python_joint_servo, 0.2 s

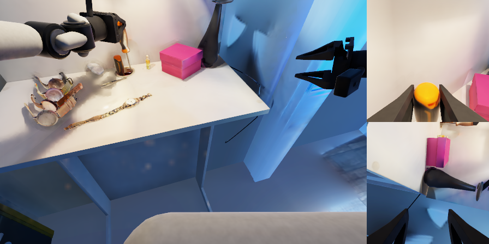R joints -37 96 -35 -113 -18 -47 5, 481 -236 121, 53 78 -34, 19 28 94, 44. L joints -82 60 -83 -86 93 -11 -4, 656 253 166, 93 -33 -16, -33 -94 1, 28. Torso joints 707. Base. Camera 64 62 348, 70 0 -72, 0 -100 0
right.servo_j([-0.639, 1.683, -0.605, -1.980, -0.315, -0.818, 0.084])
right.gripper.move(0.044)
left.servo_j([-1.437, 1.048, -1.448, -1.494, 1.628, -0.199, -0.072])
left.gripper.move(0.028)
torso.move(0.707)
base.move(0.000, 0.000, 0.000)

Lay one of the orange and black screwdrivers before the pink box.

right.servo_j([-0.639, 1.692, -0.605, -1.969, -0.316, -0.844, 0.094])
right.gripper.move(0.046)
left.servo_j([-1.442, 1.067, -1.403, -1.511, 1.622, -0.155, -0.072])
left.gripper.move(0.019)
